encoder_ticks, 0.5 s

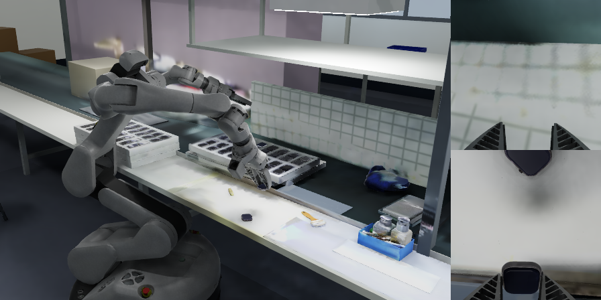R joints 70 -51 -124 -99 -104 37 -36, 569 -86 107, 19 51 -84, -94 34 0, 35. L joints 117 28 -89 -165 53 -23 -70, 298 560 228, 67 58 -46, -72 67 -20, 43. Camera 974 -1606 810, -32 88 -34, 94 34 0
2843,1465,639,916,861,2469,1633,35,3384,2363,1034,176,2652,1783,1248,43

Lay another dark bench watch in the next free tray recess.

2841,1496,653,923,897,2475,1662,29,3384,2363,1034,176,2652,1783,1248,43
